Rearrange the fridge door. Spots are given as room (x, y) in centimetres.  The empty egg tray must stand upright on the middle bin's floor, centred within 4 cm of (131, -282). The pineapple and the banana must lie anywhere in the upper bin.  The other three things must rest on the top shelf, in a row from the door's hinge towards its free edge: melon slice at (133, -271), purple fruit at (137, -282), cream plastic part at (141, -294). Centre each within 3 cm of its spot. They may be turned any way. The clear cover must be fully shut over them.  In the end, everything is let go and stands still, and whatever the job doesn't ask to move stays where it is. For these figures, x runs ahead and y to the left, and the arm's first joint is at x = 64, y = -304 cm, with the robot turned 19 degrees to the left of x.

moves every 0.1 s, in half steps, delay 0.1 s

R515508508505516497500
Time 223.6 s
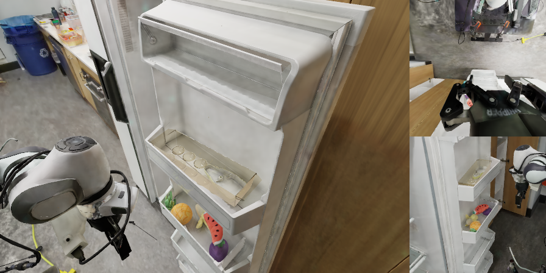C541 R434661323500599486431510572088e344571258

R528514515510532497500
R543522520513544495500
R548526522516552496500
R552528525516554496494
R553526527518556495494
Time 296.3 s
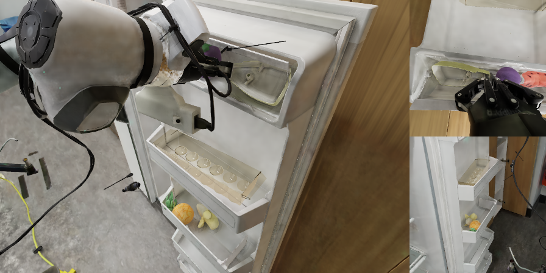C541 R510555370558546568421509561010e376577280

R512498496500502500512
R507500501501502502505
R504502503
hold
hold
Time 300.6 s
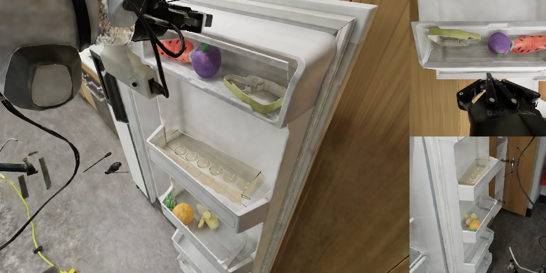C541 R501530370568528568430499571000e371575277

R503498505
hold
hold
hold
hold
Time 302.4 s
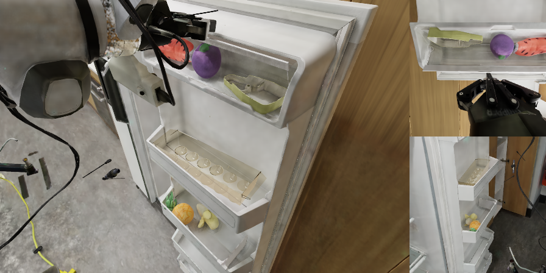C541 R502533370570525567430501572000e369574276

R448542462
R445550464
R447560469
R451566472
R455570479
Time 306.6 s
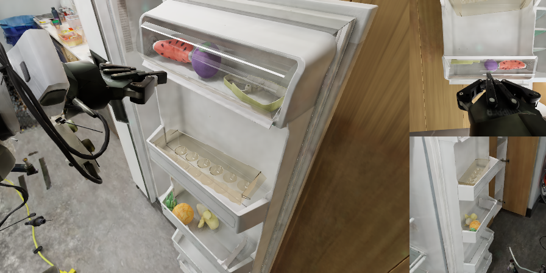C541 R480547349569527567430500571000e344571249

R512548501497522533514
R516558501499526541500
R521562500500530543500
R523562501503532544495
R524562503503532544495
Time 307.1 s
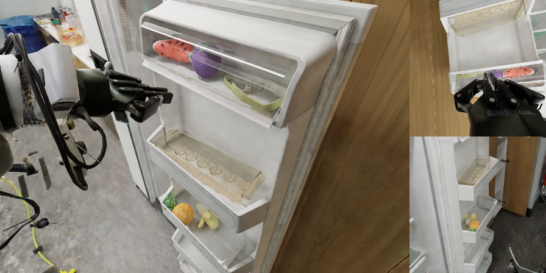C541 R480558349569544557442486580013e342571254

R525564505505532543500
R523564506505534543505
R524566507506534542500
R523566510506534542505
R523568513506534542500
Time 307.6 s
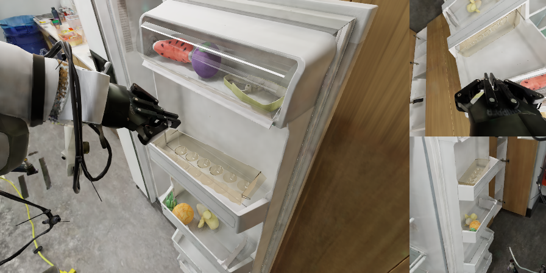C541 R483573348565563543467471590011e345570260

R523568517508534541500
R524568519508534541500
R524568524508534541500
R525566525505534540500
R525566530505534540500
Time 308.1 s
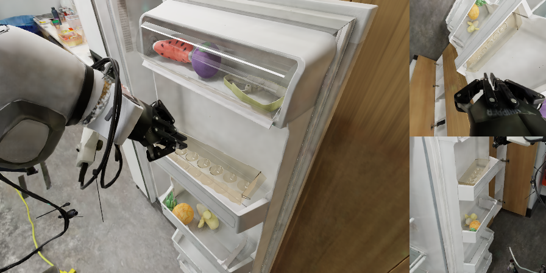C541 R485589349554578532498463593014e352571265

R526566532505534540500
R528566535507534539500
R529566537507534539500
R528562540506534537500
R526556541505530536500
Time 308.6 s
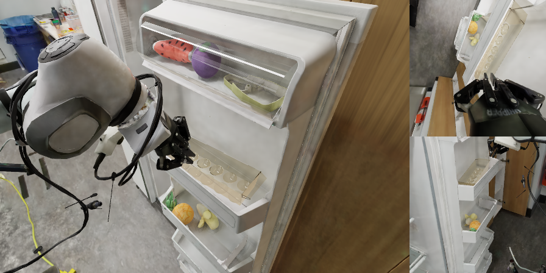C541 R488604352538589524530464588014e364572271

R522540538505522527500
R520530537505518522500
R515524537504516520500
R509518538505512518500
R508514536506510515500
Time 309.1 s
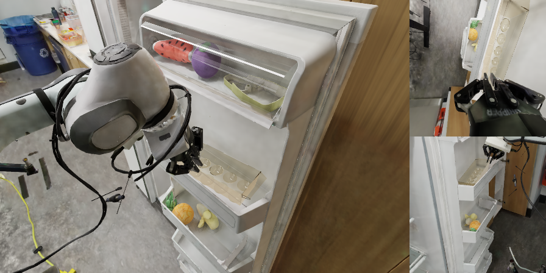C541 R492613354526595519549470582014e375576276

R505512536505506513500
R503510535507506512500
R502510538507504512500
R500510538507504512500
R500508538507504512500
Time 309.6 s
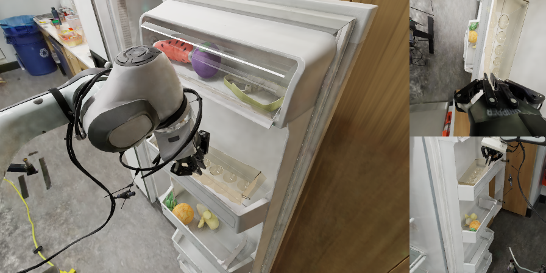C541 R493617355521596517557474578014e380579279

R497502538507502510500
R496498536507498505500
R494494535507496505500
R490494532506496503500
R490494532506496503500
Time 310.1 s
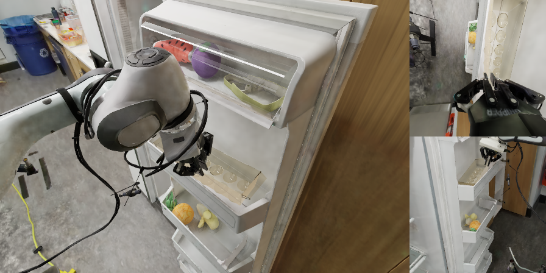C541 R494618356519597517560475576014e382580280

R490494532506496503500
R492496527506496503500
R498498517
R501500506
hold
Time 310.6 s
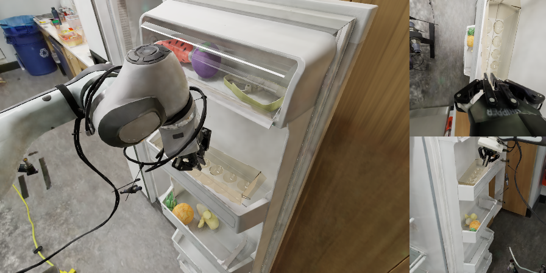C541 R493618360517596520559474576014e383581281

hold
hold
R500498496
R500500496
R500500496
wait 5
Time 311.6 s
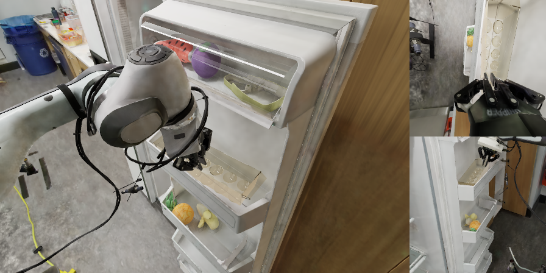C541 R494618360517596520559474576014e384581281

hold
R504516495497500504504
R510530493494502506500
R511530494494502506500
R515534499494500506500
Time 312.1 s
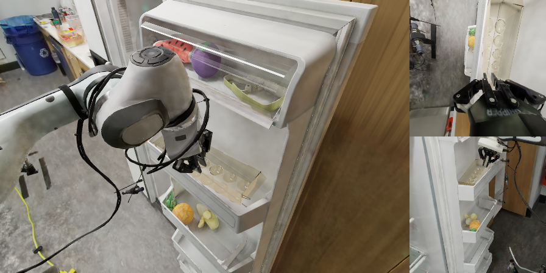C541 R493620359515597519559476577018e384581281

R516532501494500506500
R516526501493500504500
R515522503493502504500
R514520504494502501500
R514516504494502501500
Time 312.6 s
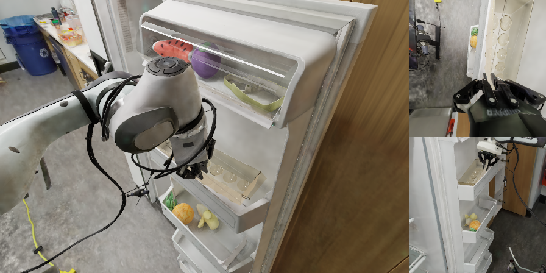C541 R494625358511598516560480577018e387583283

R514516504
R514516504
R514514504
R514512504
R511506503
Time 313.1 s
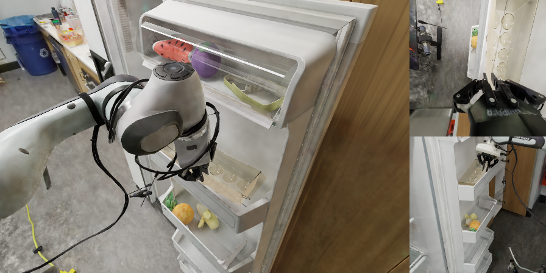C541 R494628359509598516560482578018e389584283

R513504502495502496500
R513502502495502496482
R513502502495502496482
R512502501495502496485
R512502501495502496494
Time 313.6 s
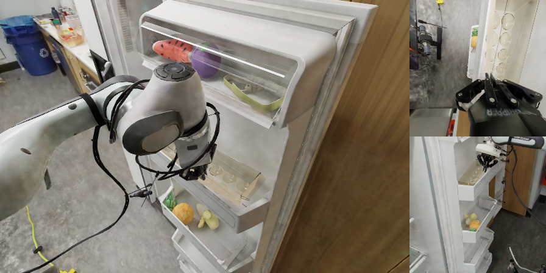C541 R494629359509598515560483578004e389585284

R509502500
R509502500
R506502499
R504502500
hold
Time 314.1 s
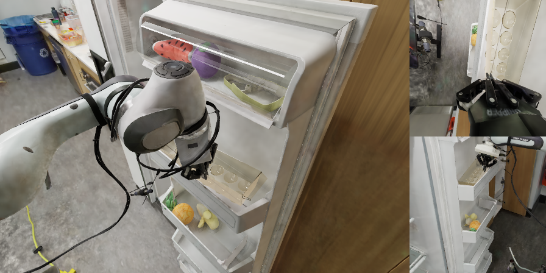C541 R496629359511599513560483578003e389585284

hold
hold
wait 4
R501496502504502498498
R501488502506502494498
R502480504509504491498
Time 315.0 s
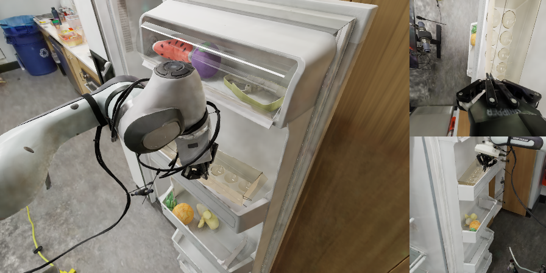C541 R496629359511598513561483577003e389585284

R497470504512504489498
R491452500515504485498
R483436498518506483498
R468412490522508482498
R454396481524508481498
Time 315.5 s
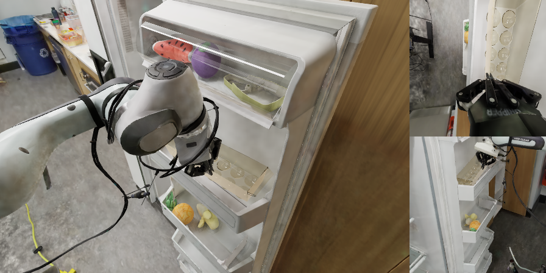C541 R500625361520596518562473574003e386583283

R435386467526508484498
R418382453525508487498
R407408440519504492498
R401436433515502494498
R402460434512500496498
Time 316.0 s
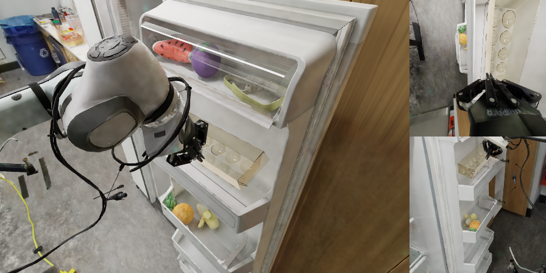C541 R492606356530592527563460567003e373575275

R404486433507498496498
R403500432506494494498
R400510431506492494498
R400522431506492494498
R402532430503492494498
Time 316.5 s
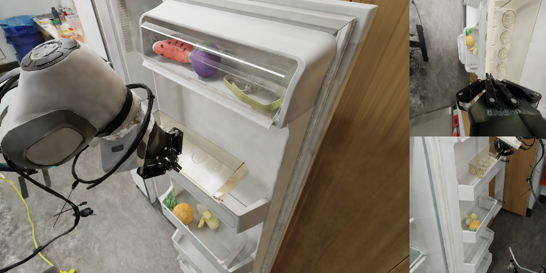C541 R479604345531591527563459566003e357571267

R406538434503492494498
R415554443502492492498
R426568451504494491498
R435572458504494491498
R446580465502494492498
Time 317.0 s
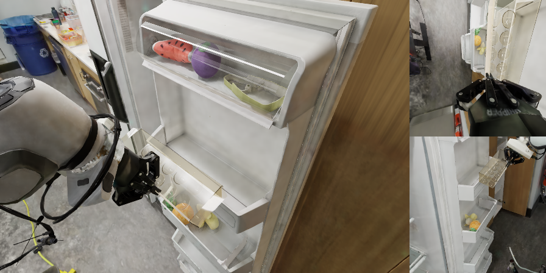C541 R467613335532591526562459567003e342571259

R454584472502494492498
R459588479502494492498
R466562486503494494498
R468562490503494494498
R469564494504494491498
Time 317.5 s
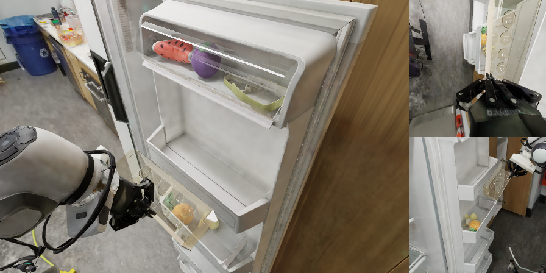C541 R463630331533591525562459567003e335572256

R468576494504496491498
R470558495505496493498
R469562494503496494498
R469564494504496491498
R469574494504496491498
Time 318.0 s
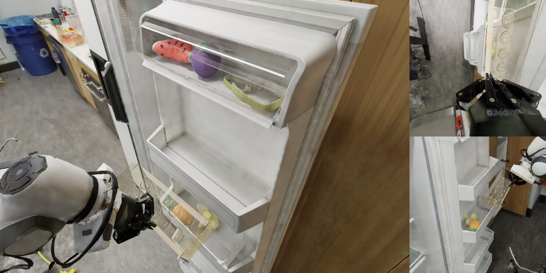C541 R461644331535590525561458568003e334572256

R469558494505496493498
R468560492503498494498
R471564493504498491498
R471576493504498491498
R476560493504498491498
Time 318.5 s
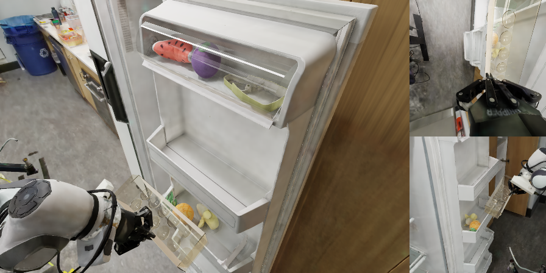C541 R458658330537590525560457567003e334572257

R476566493502500492498
R478568493504500491498
R477580494504502491498
R480564492503502494498
R483568493503502494498
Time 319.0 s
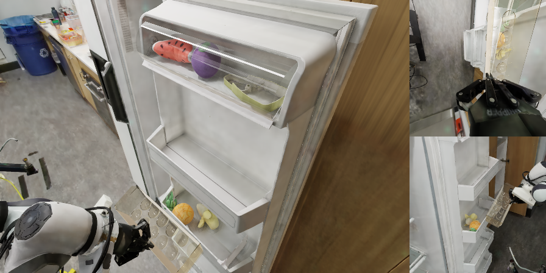C541 R455672330539588526558454567003e337571258

R487570493505504493498
R488580495506504490498
R488564495505504493498
R491568496505504493498
R496572497505504493498
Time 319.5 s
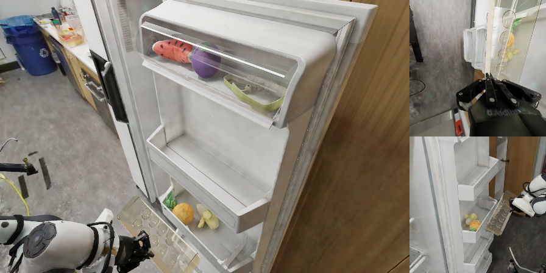C541 R453686329542587527557452567003e345571263

R500582500505504493498
R499566498504504495498
R504570500505504497498
R510570502505504497498
R514578504
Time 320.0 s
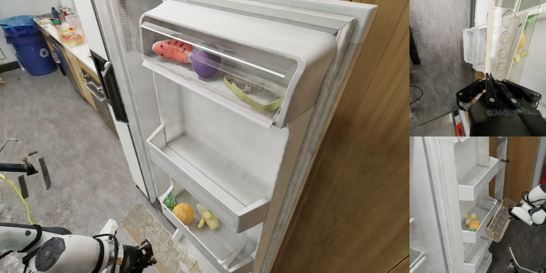C541 R452701330543586528557450565003e359572270

R514562501
R521566505502500499498
R526568507503500501498
R530576509502500504498
R527558504
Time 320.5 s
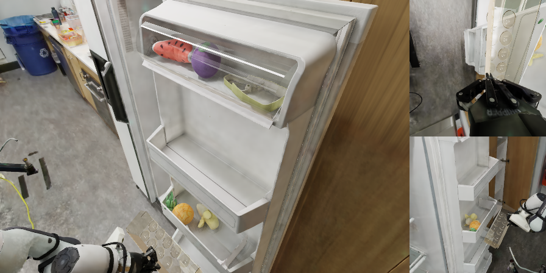C541 R453716331542586528558451565003e375577278

R531562504502502504498
R532564506503502505498
R536572508503502505498
R531554506
R531560511504500503498
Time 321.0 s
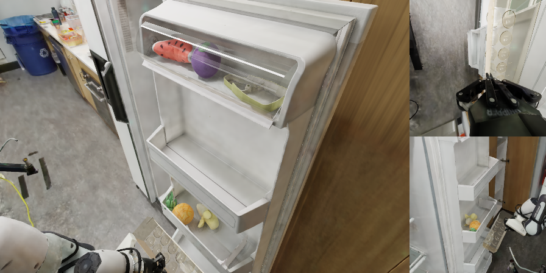C541 R457730332537589527561455565003e389585284

R531564515505500504498
R534570518505500504498
R542572528506500503498
R549572537506500503498
R555570543507500501498
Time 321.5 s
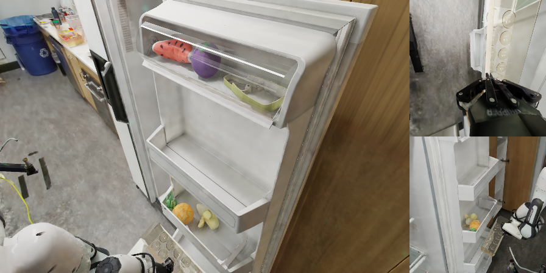C541 R461745334532591526563459566003e401596288

R544546536506500499498
R546544539508500498498
R550542544509500495498
R556546550509498495498
R546532539509498495498
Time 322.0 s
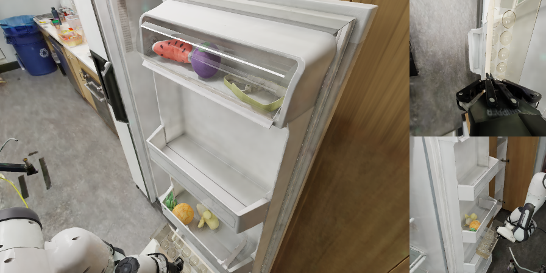C541 R468757341531591528564459565003e410608292

R548528543509498495498
R548522543508498494498
R548518545510498493498
R544512540508498494498
R539504536508498494498
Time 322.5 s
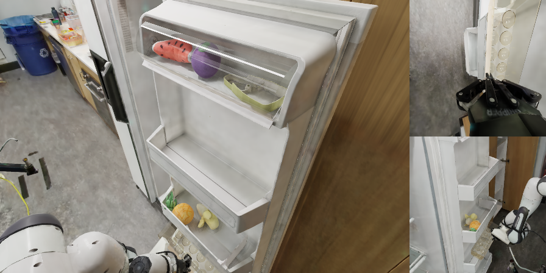C541 R475765347532590530563456564003e415618294

R536496530506498494498
R533490528506498494498
R529486525504498495498
R524486524504496495498
R521486523
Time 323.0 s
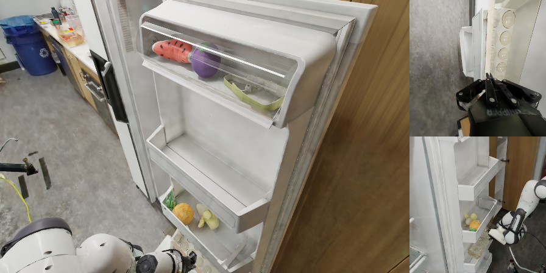C541 R480768352534588532563453562003e417624296

R520486521
R518486517
R514484513
R510484511
R506482508
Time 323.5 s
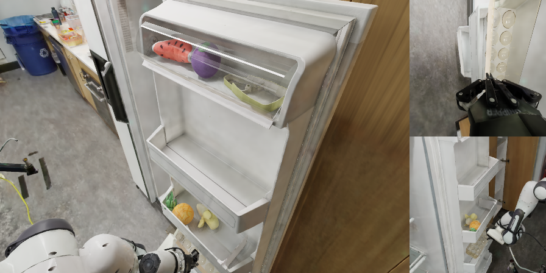C541 R482768354535588533562452562003e418626296

R506482506
R506482506
R506482506
R505482504
R503484501
R500488496
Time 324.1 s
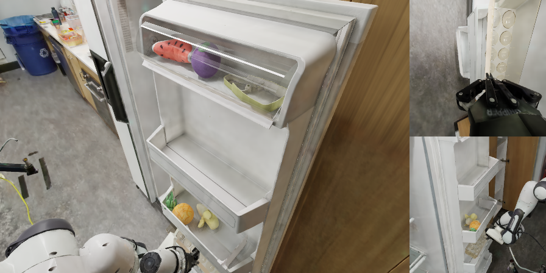C541 R483768356535587534561451562003e418626296

R499490494
R497492495
R495494496
R494496497
R492498498
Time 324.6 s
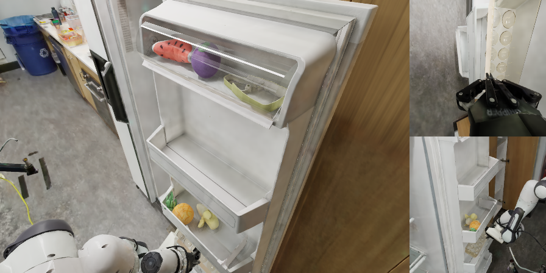C541 R484766355535587534561451563003e418625295

R494500497
R496500497
hold
hold
hold
